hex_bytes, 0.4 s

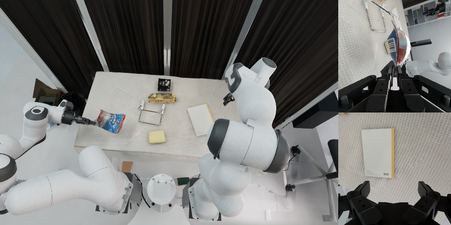R 372 960 551, -21 98 -6, 94 21 26, 85. L -404 1018 447, 93 35 -9, 32 -91 -26, 7. Camera 1190, 2 89 45, 100 -2 0

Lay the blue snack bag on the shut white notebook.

80080080080080080000380881C7E97FF8067F7E9E
